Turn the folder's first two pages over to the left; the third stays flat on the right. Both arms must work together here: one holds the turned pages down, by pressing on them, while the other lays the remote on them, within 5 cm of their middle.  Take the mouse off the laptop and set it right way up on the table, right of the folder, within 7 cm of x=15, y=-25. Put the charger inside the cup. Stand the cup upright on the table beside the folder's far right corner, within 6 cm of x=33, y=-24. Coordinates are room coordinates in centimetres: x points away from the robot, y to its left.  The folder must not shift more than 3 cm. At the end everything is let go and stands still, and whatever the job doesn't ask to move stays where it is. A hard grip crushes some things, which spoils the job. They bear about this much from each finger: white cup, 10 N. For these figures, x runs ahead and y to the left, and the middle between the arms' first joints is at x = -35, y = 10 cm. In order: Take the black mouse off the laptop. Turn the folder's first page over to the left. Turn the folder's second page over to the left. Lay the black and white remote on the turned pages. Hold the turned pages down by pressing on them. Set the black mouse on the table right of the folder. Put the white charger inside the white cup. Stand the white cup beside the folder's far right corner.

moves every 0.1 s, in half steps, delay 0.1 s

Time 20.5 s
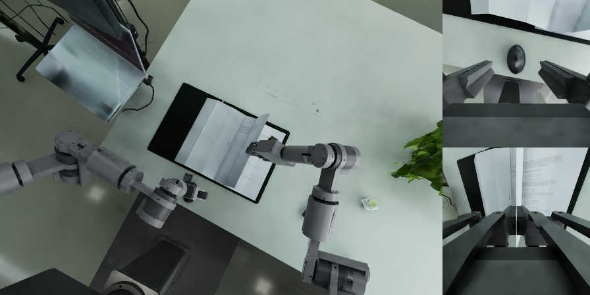C580 R521736295464592518582540460001e557683209 L470752258500600500596500472073e401674285

R417478540497500490500
R424488535499498494500
R433496531498498496500
R455502522
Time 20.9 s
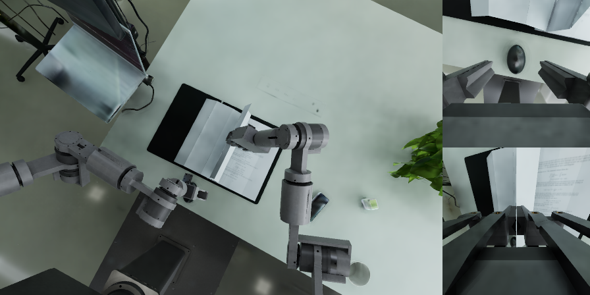C580 R505734302468594515584535459001e547676218 L470752258500600500596500472073e401674285

R471500514
R477498511500500500514
R472496511500500500513
R468494516500500500524
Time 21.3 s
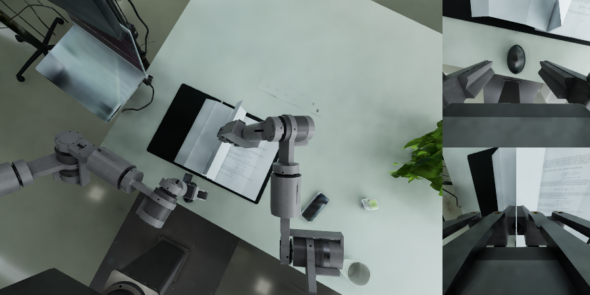C580 R499733305468594515585535460011e541672222 L470752258500600500596500472073e401674285

R464494518500500500518
R462490518500500500525
R462488518500502500518
R469482515500502500525
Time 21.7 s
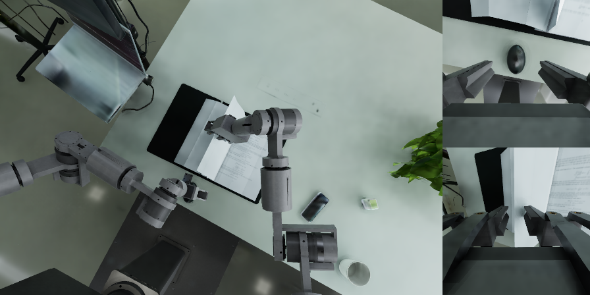C580 R492731308468594515584535459035e537669225 L470752258500600500596500472073e401674285

R477478511500500500517
R491476504500500500520
R504476498500500500513
R528476484503502496523
